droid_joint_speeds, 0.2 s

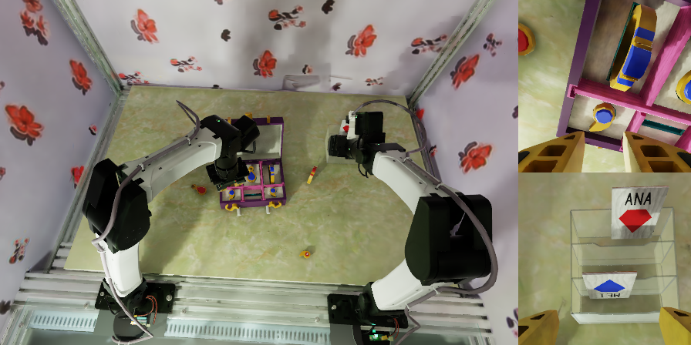R joints 6 100 66 -15 3 4, 456 -266 100, 65 1 -76, 2 -100 0, 64. L joints -38 114 95 -71 0 -60, 302 79 87, -2 0 -100, 42 -91 -1, 25. Camera -21 -15 784, 47 2 -88, 6 -100 1

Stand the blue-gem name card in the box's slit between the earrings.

[-0.01, 0.06, 0.03, 0.04, -0.02, -0.01, 0.37, 0.00, 0.01, 0.01, -0.01, 0.00, 0.00, 0.75]
